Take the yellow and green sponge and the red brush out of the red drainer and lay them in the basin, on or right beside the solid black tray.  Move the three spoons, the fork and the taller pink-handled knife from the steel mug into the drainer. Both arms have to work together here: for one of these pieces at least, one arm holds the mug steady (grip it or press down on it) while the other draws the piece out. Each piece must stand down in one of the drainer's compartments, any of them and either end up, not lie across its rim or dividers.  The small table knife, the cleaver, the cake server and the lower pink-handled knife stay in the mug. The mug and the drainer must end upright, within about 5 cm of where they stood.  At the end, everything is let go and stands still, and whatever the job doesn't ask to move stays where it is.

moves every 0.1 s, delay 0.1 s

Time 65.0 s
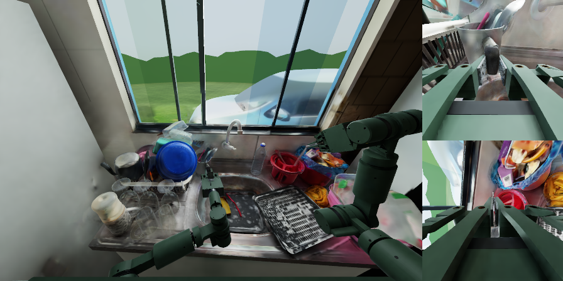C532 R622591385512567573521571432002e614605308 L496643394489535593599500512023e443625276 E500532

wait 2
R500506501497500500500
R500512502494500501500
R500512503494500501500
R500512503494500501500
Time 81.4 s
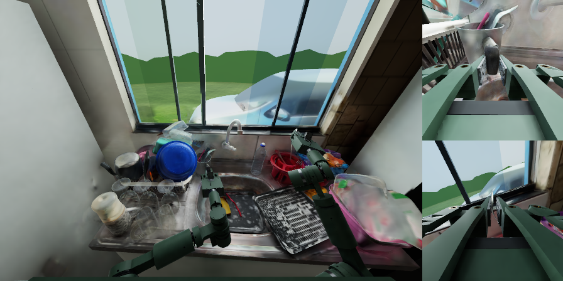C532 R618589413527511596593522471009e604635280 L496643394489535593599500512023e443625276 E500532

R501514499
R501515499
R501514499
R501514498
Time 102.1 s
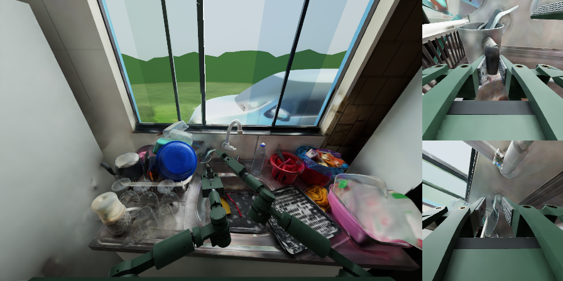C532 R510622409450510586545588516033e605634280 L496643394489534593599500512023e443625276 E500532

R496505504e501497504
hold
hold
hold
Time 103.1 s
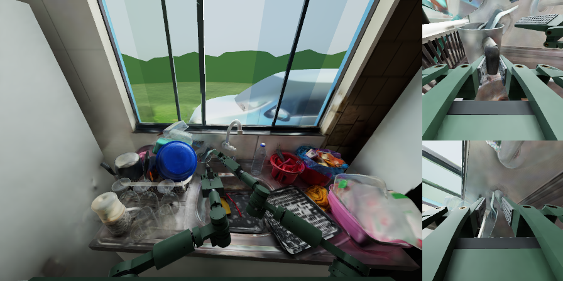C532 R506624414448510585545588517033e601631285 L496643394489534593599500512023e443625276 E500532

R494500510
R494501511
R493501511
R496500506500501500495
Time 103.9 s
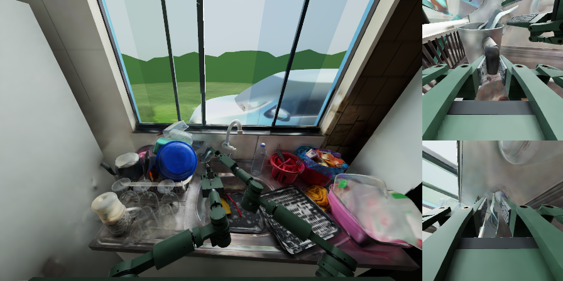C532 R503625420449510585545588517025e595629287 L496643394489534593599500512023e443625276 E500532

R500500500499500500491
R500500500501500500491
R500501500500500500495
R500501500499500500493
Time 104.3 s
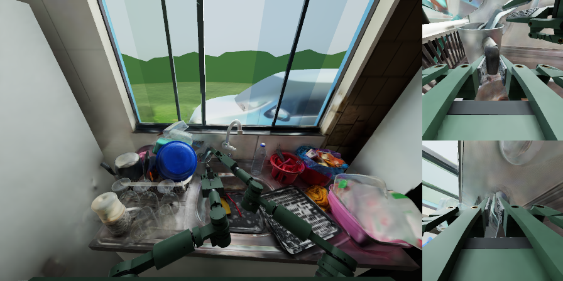C532 R503625420449510585545588516012e595629287 L496643394489534593599500512023e443625276 E500532

R500499500500500500495
R500500500500500500495
R500500500500500500495
R500500500500500500495
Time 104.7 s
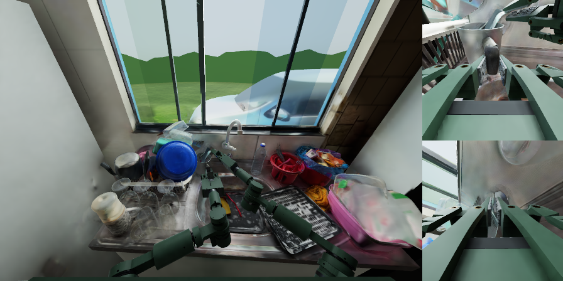C532 R503625420449511585546588516008e596628288 L496643394489534593599500512023e443625276 E500532

R500500500500500500495
R506493502500500500505
R511487505
R514485506
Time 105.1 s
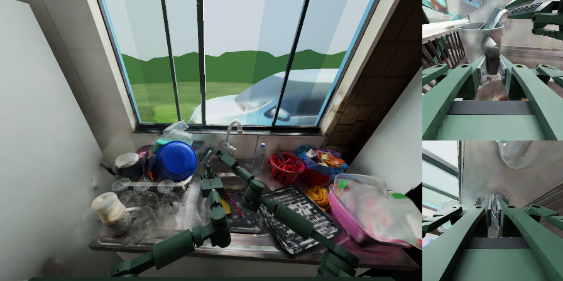C532 R505622421449511585545588516007e598627289 L496643394489534593599500512023e443625276 E500532

R513484506
R507479502502500497500
R501475498503500494500
R493469492505499489500
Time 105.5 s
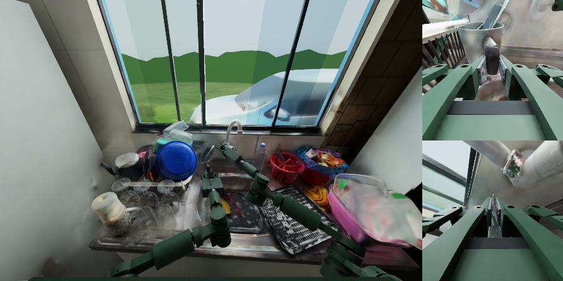C532 R509614421450511586549585518007e605621295 L496643394489534593599500512023e443625276 E500532

R488463489507499486500
R486460488508500486500
R486460487508500485500
R486461487507499485500
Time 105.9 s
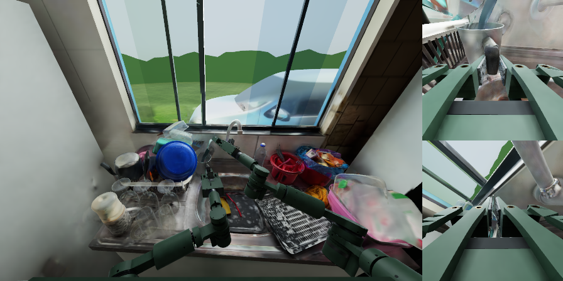C532 R503597416452513587567569526007e606611303 L496643394489534593599500512023e443625276 E500532

R487461487507499486500
R491462482507501488500e483490506
R495463477506502489500e478498501
R500466470504504491500
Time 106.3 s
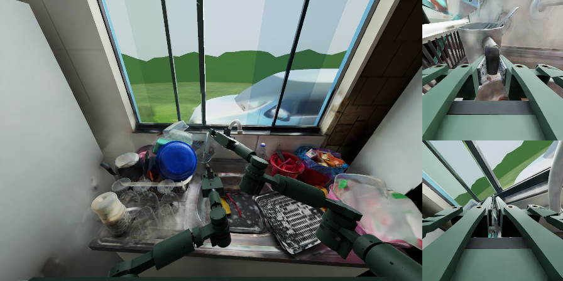C532 R500581408457514589580552531007e601603308 L496643394489534593599500512023e443625276 E500532

R504465465504505492500
R504466464504505492500e474497499
R504465465504505492500e467500497
R500481480501502497500
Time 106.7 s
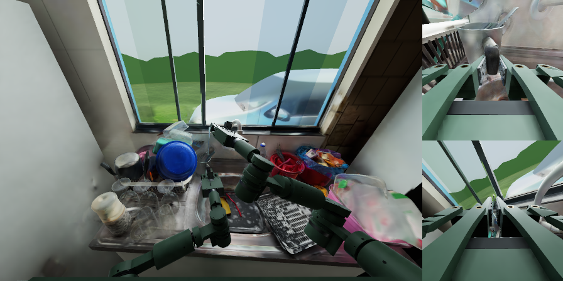C532 R503568395466514593588540526007e594601309 L496643394489534593599500512023e443625276 E500532

R498495496
hold
hold
R506495495e498505497
R522486482500502503500e492515491
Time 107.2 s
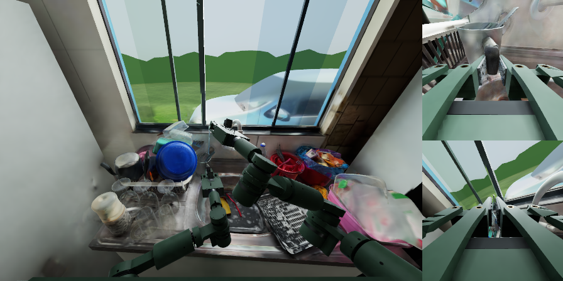C532 R503565391467514593588539525006e589602308 L496643394489534593599500512023e443625276 E500532

R546481472498505507500e485526483
R569488471495508509500e480531476
R582504475491509510500e479530473
R575519479490508509500e482524475
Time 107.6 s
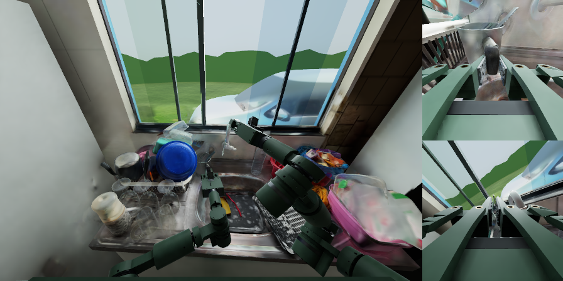C532 R533560379476518595585551511006e583612300 L496643394489534593599500512023e443625276 E500532

R548518486493506506500e489515483
R517508495497502502500e495504494
R502501499
hold
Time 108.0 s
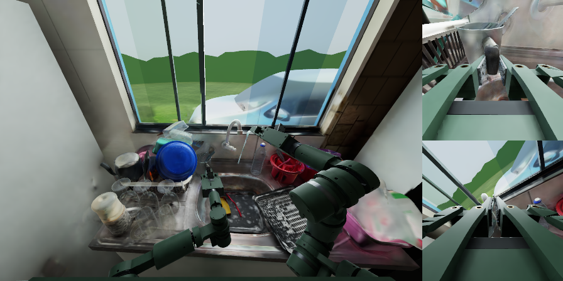C532 R545565376480523595583556504006e579618295 L496643394488534593599500512023e443625276 E500532

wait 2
R509501508500502499500e502501500
R532502527501506496500e507503500
R561505547502511491500e514507500
R589512559501515487500e519509499
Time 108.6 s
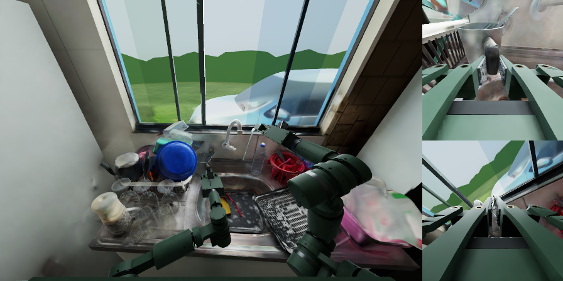C532 R555565384488522597586551499006e581619295 L496643394488534593599500512023e443625276 E500532

R606520559500517485500e520510498
R612528551498517483500e521510497
R606533538495515483500e519508498
R584529524495511486500e514506498
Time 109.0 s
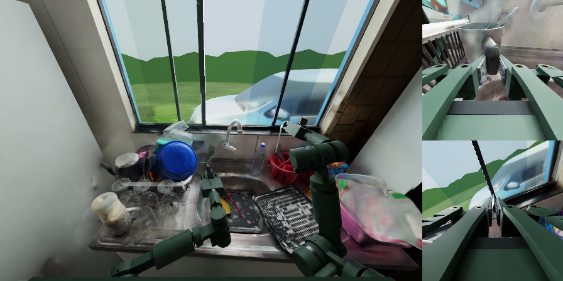C532 R607576410520522595593525474006e590623294 L496643394489534593599500512023e443625276 E500532

R551519512497506492500e508504498
R518507503499502498500e503501499
R503501501
hold
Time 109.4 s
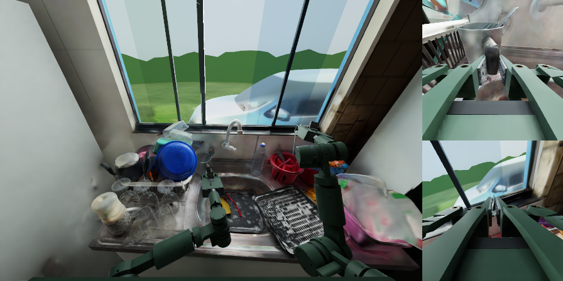C532 R620580413527523593593517469006e593625293 L496643394489534593599500512023e443625276 E500532

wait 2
R500506500
R501512500
R501509500e515505496
R501508500e518505496
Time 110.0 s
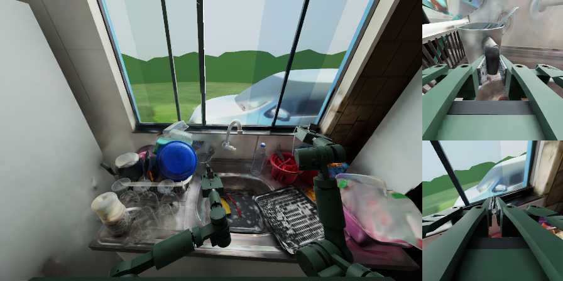C532 R620583414527523594593518469006e594627291 L496643394489534593599500512023e443625276 E500532

R502512500
R500508500
R500508499
R501512499e511506494
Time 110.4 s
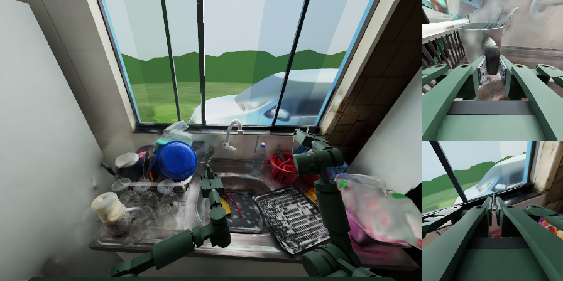C532 R620587414527523594593518469006e598629289 L496643394489534593599500512023e443625276 E500532

R501514500e512506493
R502514500
R501508499
R501508499
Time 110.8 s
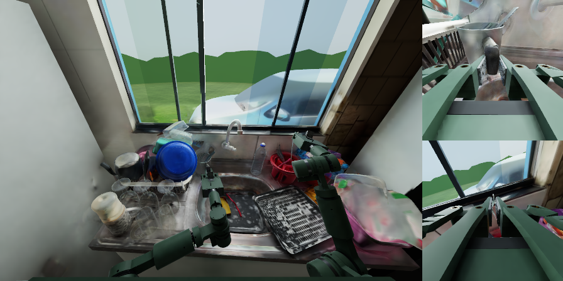C532 R620592413527523594593518469006e601632285 L496643394489534593599500512023e443625276 E500532

R501512499
R501514498
R501514498
R501515499
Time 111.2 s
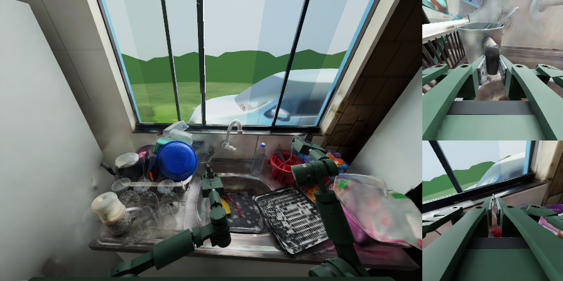C532 R621597413527523594593518469006e601634282 L496643394489534593599500512023e443625276 E500532

R501515498
R501508498
R501508499
R501511499
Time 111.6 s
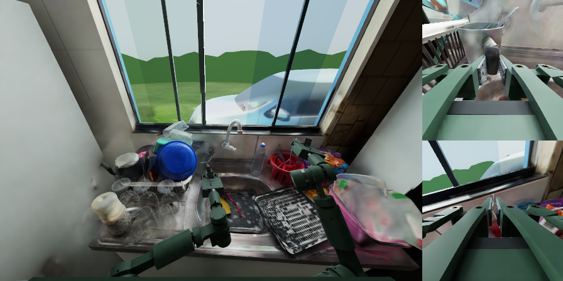C532 R621602412527523594593518469006e601636278 L496643394489534593599500512023e443625276 E500532

R501514498
R501514498
R501508499
R501508499
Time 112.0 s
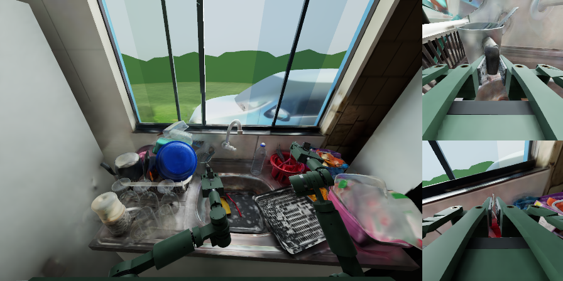C532 R621607412527523594593518469006e601638275 L496643394489534593599500512023e443625276 E500532

R501512498
R501509498
R500503500499501500528 L500500500500500500523
R500500500500501500528 L500500500500500500523
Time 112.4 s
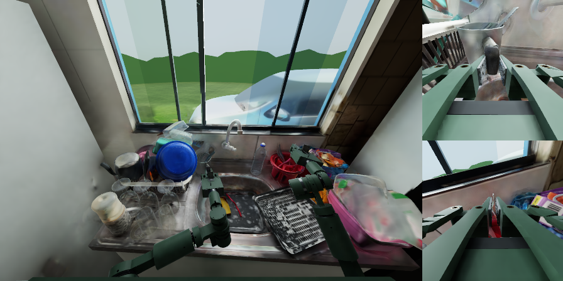C532 R622610411528524593593517468012e601639273 L496643394489534593599500512027e443625276 E500532

R500499500500500500521 L500500500500500500518
L500500500500500500505
hold
hold
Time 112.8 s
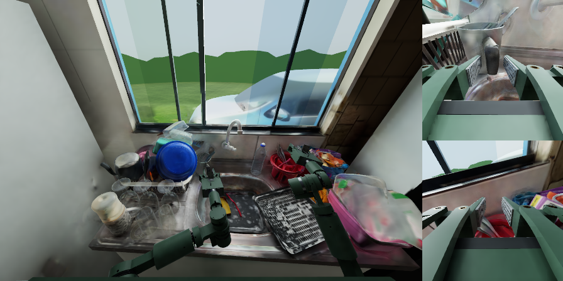C532 R622610411528524593593517468033e601639273 L496643394489534593599500512044e443625276 E500532

hold
R497492491 L501494493
R494484483 L502488487
R494486486501500501500 L502491489
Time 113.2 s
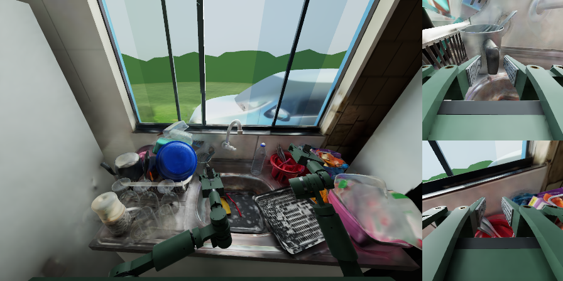C532 R621606407528524593593517468033e600639273 L497640392488534593599500512044e443626275 E500532

R494490491501499502500 L501494493e504502491
R494491492500499503500 L501494494e504502492
R495491491501500503500 L501495494
R495490491 L501495495
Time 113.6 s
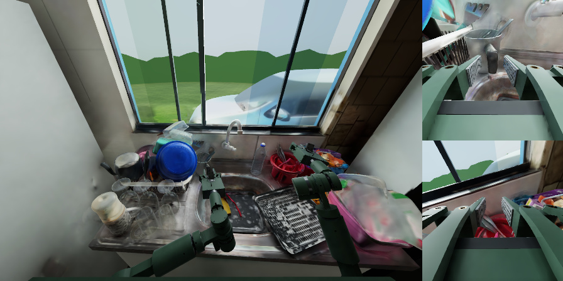C532 R618602403526523594593521469033e598639273 L497637389488534593599500512044e444627272 E500532

R496494494500500502500 L500496496
R488485486501499507500 L502487490500503500500
R481474477503499511500 L503478484500506500500
R478469474504498512500 L504472481500509500500
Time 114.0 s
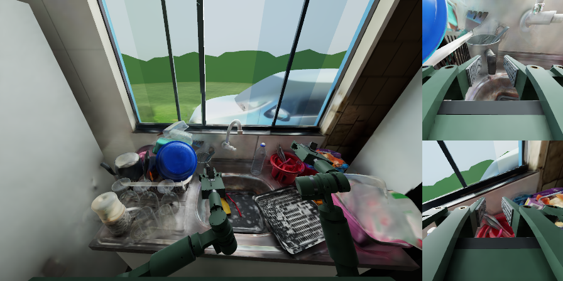C532 R613595397523524594590531470033e593638274 L498631384493534594600500508044e443629270 E500532

R477469473504498513500 L505468480500511500500
R486483486502499507500 L502483489500506500500
R497496498 L500498498e502501494
Le503500495
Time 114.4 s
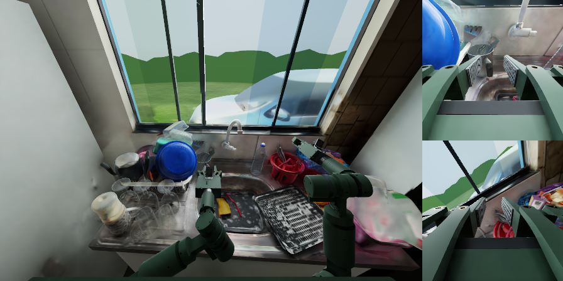C532 R608588390519524595587542472033e587636276 L499622379502534594600500498044e441631267 E500532

hold
hold
hold
hold
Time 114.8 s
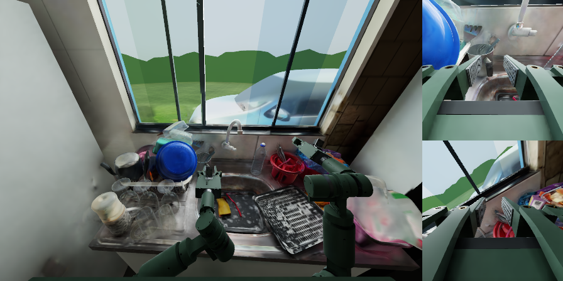C532 R608588390519524595587542472033e587636276 L499623379502534594600500498044e442632266 E500532

hold
hold
hold
hold
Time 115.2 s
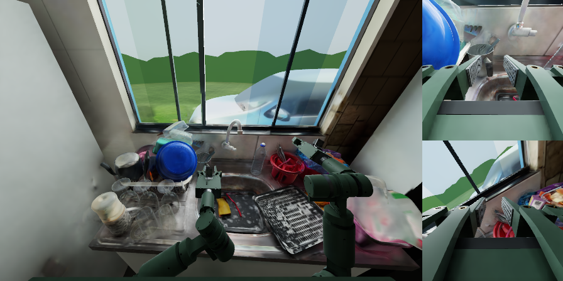C532 R608588390519524595587542472033e587636276 L499623379502534594600500498044e442632266 E500532

hold
hold
hold
hold
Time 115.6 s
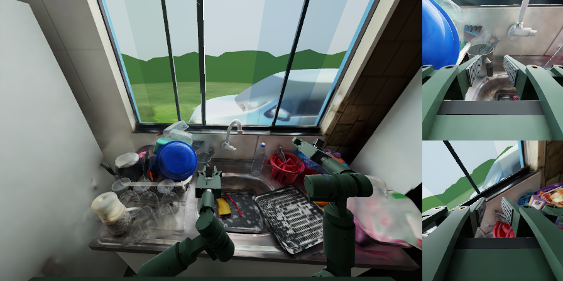C532 R608588390519524595587542472033e587636276 L499623379502534594600500498044e442632266 E500532

hold
hold
hold
hold
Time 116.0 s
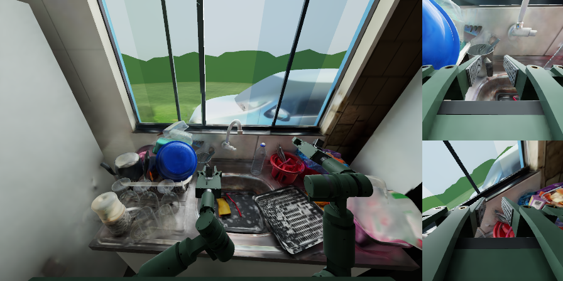C532 R608588390519524595587542472033e587636276 L499623379502534594600500498044e442632266 E500532

done
